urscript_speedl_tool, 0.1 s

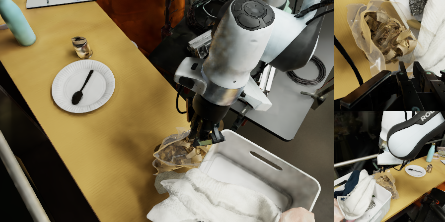R 67 661 266, -18 96 -23, 39 -14 -91, 18. Camera 919, 0 89 46, 100 0 0

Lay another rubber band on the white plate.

speedl(in_tool([0.007, 0.002, 0.038, 0.00, 0.00, 0.00]), a=5)
rq_move(202)
